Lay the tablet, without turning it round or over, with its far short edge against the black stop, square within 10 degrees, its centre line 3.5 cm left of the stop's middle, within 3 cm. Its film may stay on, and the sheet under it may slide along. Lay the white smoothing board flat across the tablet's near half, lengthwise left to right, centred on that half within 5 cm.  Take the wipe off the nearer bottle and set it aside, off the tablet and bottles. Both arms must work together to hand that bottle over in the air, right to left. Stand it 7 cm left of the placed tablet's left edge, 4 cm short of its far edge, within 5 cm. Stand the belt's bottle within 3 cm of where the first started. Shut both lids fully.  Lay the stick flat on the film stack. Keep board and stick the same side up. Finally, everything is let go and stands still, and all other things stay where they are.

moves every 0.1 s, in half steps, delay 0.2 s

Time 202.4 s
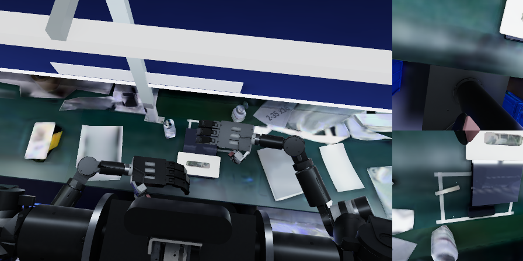C569 R536819345441565452459527587110e623773265 L459821296539539416445436446117e364779251

R494492484504522520500 L390474507
R494490481504526524500 L394474507
R494490481502530524500 L420480504
R494492481496532524500 L446488502
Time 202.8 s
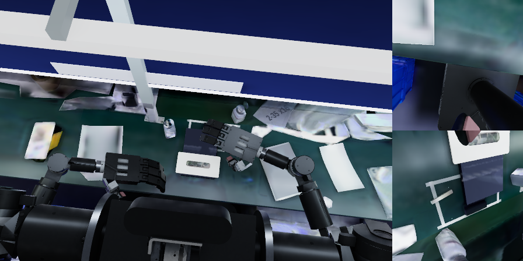C569 R535816341420553471473513595104e622778243 L432813298539539416445436446117e349774248

R492494485498524520495e473504436 L474494501
R495496488497518514495 L494500501
R493492489492530519500
R491488489489544525500
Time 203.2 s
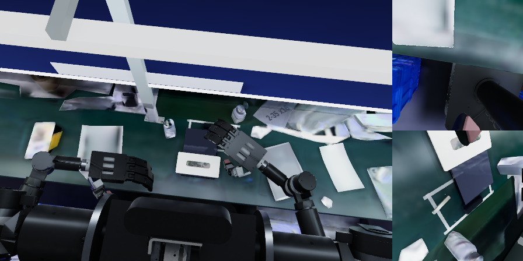C569 R534814338410541486489511599099e615779228 L425812298539539416446436445117e343771247

R491494487488534519500
R493498493491522513500
R494496497491524513494
R493496495486528516494
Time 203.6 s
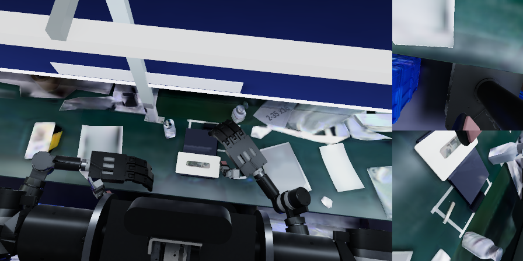C569 R533813337404527508513518597099e602778214 L425812298539539416446436445117e343771247

R492494497480534518500
R492494499476540521500
R492496499483530514500
R494498499489516509500
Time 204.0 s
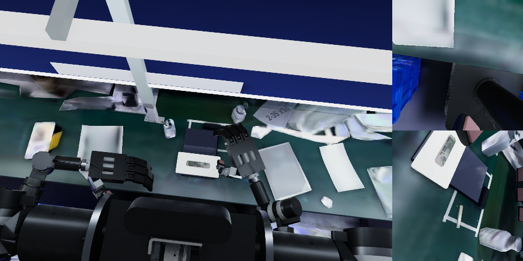C569 R532812337407517532536535586093e585773205 L425812298539539416446436445117e343771247

R494498503479522512494e455480489
R495498507471534515494
R491494507473530515500
R491498507473524515500e463484508
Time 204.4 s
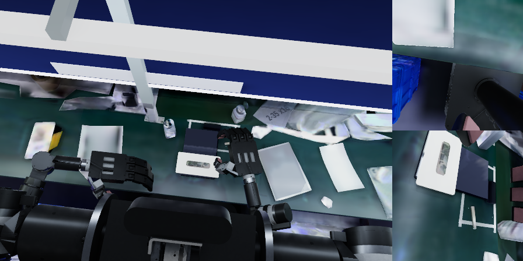C569 R531812337412516545546549574087e573768201 L425812298539539416446436445117e343771247

R495496507479518510500
R495496507483514508500
R493500513471518511494
R492500519459524516494
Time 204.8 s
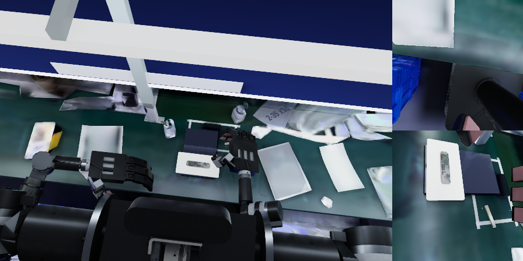C569 R530812338420518557553567552087e563764204 L425812298539539416446436445117e343771247

R492496519469518511500
R493494515479510508500e507518552
R495500515475508509500e519528566
R500500520471508507500
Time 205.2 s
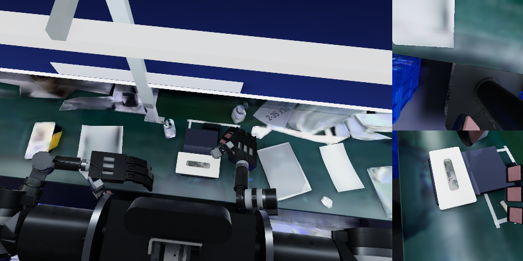C569 R528813341427527562551583524081e558764216 L425812298539539416446436445117e343771247

R495502527453508511494
R492504535437506512494e490490680
R490496535455502511500e522496655
R501494530472500505500
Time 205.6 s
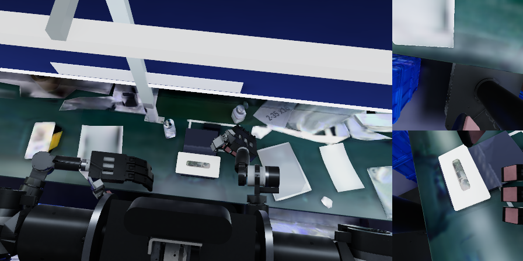C569 R528816343427542555547588494075e556765234 L425812298539539416446436445117e343771247

R501498512486500501500
R499496508e512502515
Re511506507
hold
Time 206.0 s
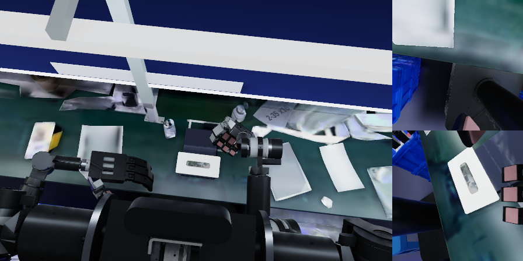C569 R527815348426549546543587478075e559764254 L425812298539539416446436445117e343771247

hold
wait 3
R505500510502510502500
R508502517507522505500
R513506529513536509500e523518486
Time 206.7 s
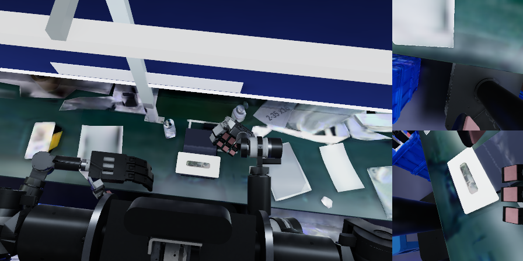C569 R528815349427548550542588477075e560765254 L425812298539539416446436445117e343771247

R520508538515546511500e529522487
R526512542517548508500
R522510542517550508500
R518510538515548509500e506506499
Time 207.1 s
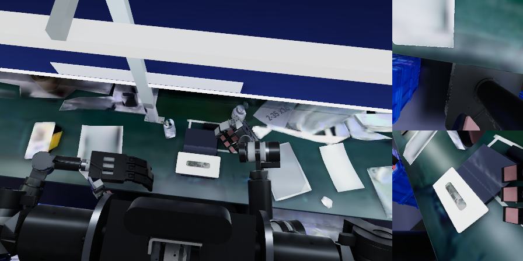C569 R532816358447534577526594477075e563767252 L425812298539539416446436445117e343771247

R516510541517548510500e515508511
R518512538515538507500
R509514531509526505500
R501514530504512502500e522502538
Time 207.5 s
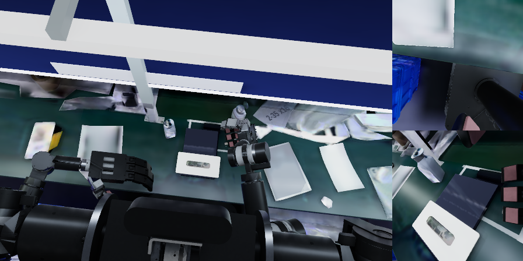C569 R536818367477520595511598482075e563768253 L425812298539539416446436445117e343771247

R497518528e535506547
R503516532
R501516528
R499508514
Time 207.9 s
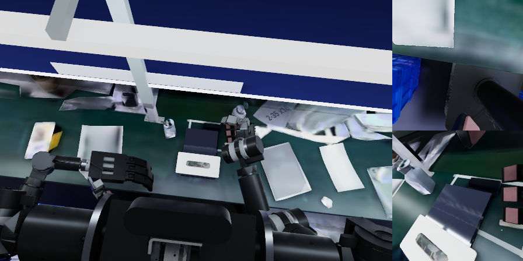C569 R536822373482518597509598483075e566767258 L425812298539539416446436445117e343771247

Re511502511
Re513504507
hold
hold
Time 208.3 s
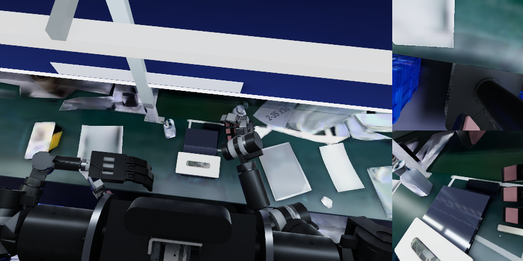C569 R536823375482518597509598483075e567767262 L425812298539539416446436445117e343771247

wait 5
R500508500500502502500
R502516502
R502512500
Re511504505
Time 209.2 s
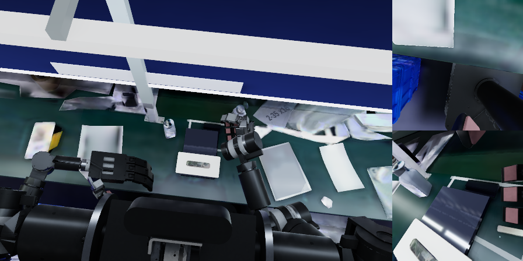C569 R536824376482518597508598483075e568767262 L425812298539539416446436445117e343771247

Re509504505
hold
hold
R500502500502500498500
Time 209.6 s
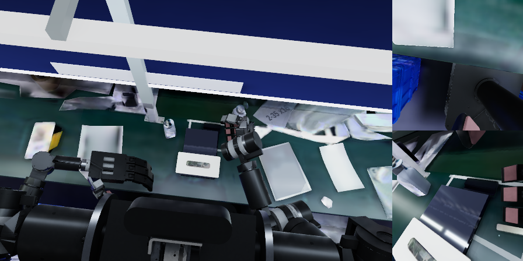C569 R536825375482518597508598483075e569768263 L425812298539539416446436445117e343771247

R500504500
hold
Re509502505
Re509502505
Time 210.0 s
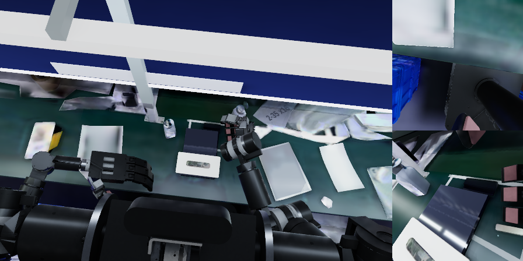C569 R536825376482518597509598484075e569768263 L425812298539539416446436445117e343771247

hold
hold
hold
R500502498
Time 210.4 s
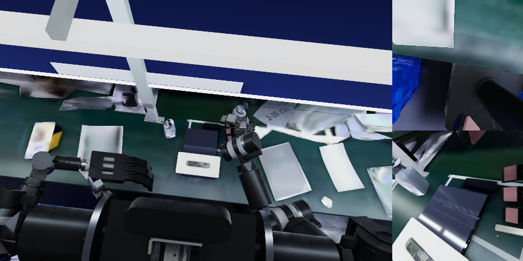C569 R536825376483517597509598484075e570768263 L425812298539539416446436445117e343771247

R500504500
hold
hold
hold
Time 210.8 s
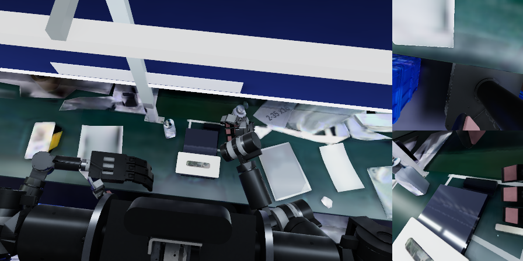C569 R536826376483517597509598484075e570768263 L425812298539539416446436445117e343771247

hold
R499500490500498500500
R498498480500494500500
R499502474498490500500
R501504472496490500500e531518487
R504504465494496499500e529516489
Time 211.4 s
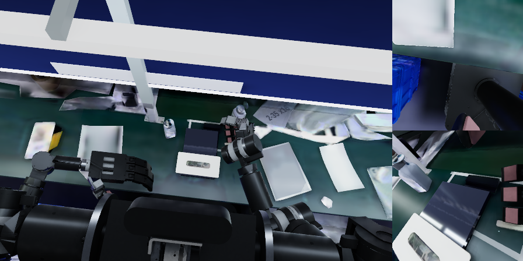C569 R536826372478518596510598484075e572770260 L425812298539539416446436445117e343771247

R508504461494498497500
R506504459492500499500
R508506457492500499500
R508506457492500499500
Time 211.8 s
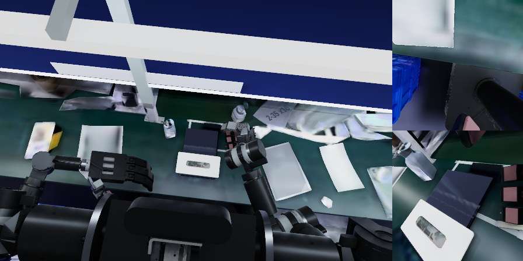C569 R537826365476523594511597479075e575772257 L425812298539539416446436445117e343771247

R508506459492500499500e517510488
R504504463494500499500e519510494
R507504469494500497500
R502502484
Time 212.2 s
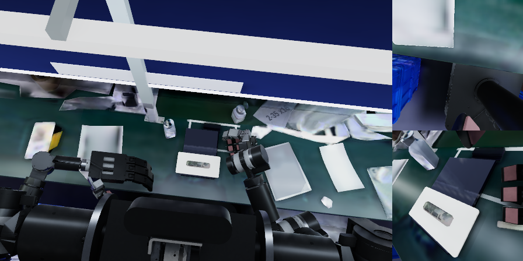C569 R538828355476529593512595473075e577774253 L425812298539539416446436445117e343771247

hold
hold
hold
R500502498
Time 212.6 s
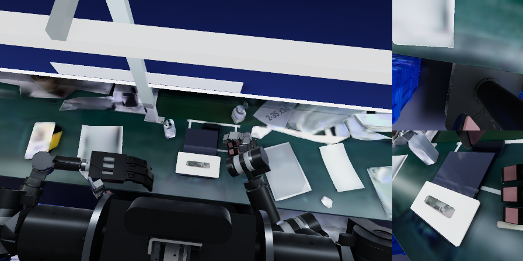C569 R539828352477531592513595471075e578775252 L425812298539539416446436445117e343771247

R502504498
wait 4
R503504494496502500500
R507506485490506499500
R507510471484504498500
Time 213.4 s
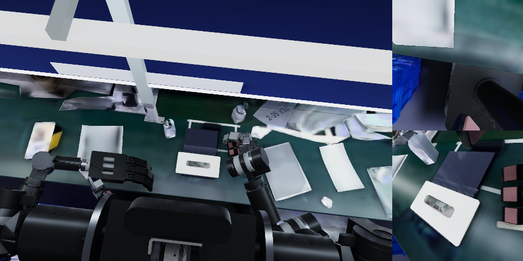C569 R539828352477532592513595471075e578775252 L425812298539539416446436445117e343771247

R506514461479502496500
R504512465479502496500e504496522
R503510470482500498500e511498525
R505506485492498497500
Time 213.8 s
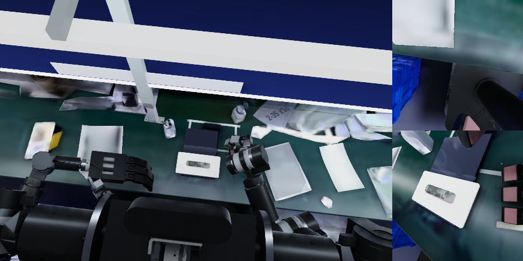C569 R541831345480545587514589457075e576774253 L425812298539539416446436445117e343771247

hold
hold
hold
R503500492498502500500
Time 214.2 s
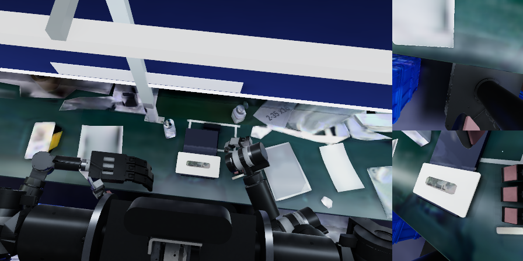C569 R541832342481550584515587452075e577774255 L425812298539539416446436445117e343771247

R506500483
R507500471
R508500461
R508502459e521512474
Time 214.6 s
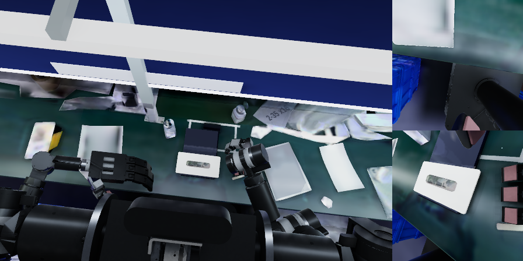C569 R542832339481551584515586452075e578774254 L425812298539539416446436445117e343771247

R508502459e523512473
R508500463
R506502465
R504502481
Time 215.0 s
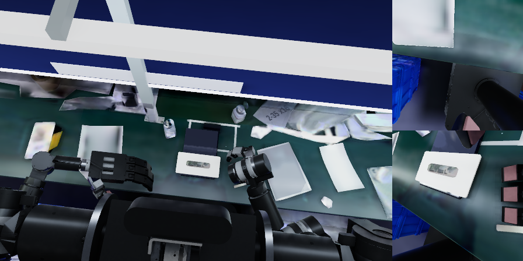C569 R543832331481551584515586452075e581777248 L425812298539539416446436445117e343771247

hold
hold
hold
R498502500500502500500
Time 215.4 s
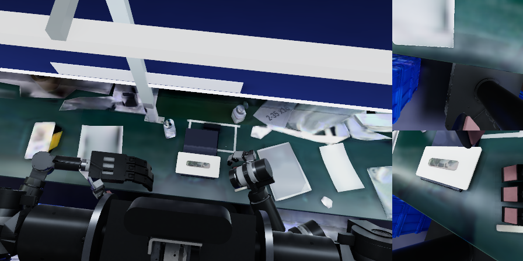C569 R544832327481551584515586452075e582777244 L425812298539539416446436445117e343771247

R498504500
hold
hold
hold
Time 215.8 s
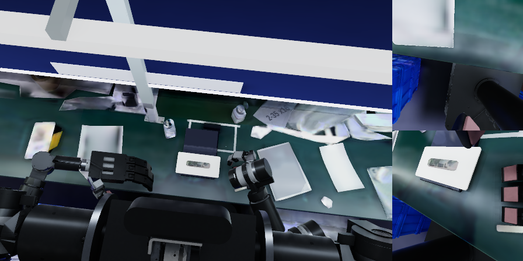C569 R544832327482551584515586451075e582777244 L425812298539539416446436445117e343771247

hold
R495498492500494500500
R493498487500488500500
R490500481500482500500
R488500477500476500500
R489500475502476500500
R491500475502476500500
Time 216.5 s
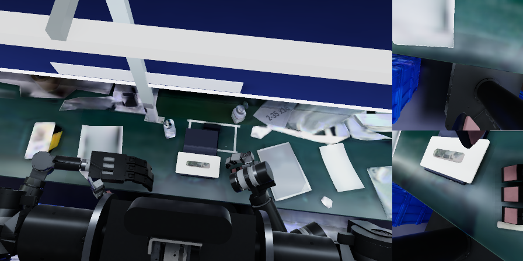C569 R542832324472551581521586453075e585778242 L425812298539539416446436445117e343771247

R493502473500476500500
R493502475500476500500
R493500475500476500500
R497500472500476500500
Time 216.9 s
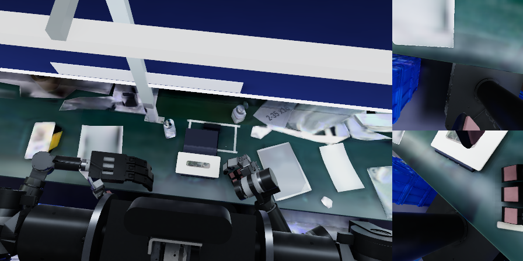C569 R540832318456550574529586459075e591780239 L425812298539539416446436445117e343771247

R497502472500474500500
R497502474500476500500
R501500474500476500500
R503500474500476500500
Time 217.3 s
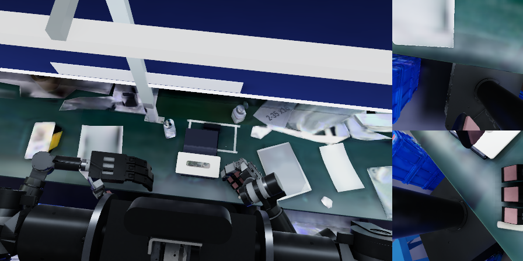C569 R538832312442550564537586466075e598781236 L425812298539539416446436445117e343771247

R504502476500478500500
R504502478500480500500
R503500488500490500500
hold
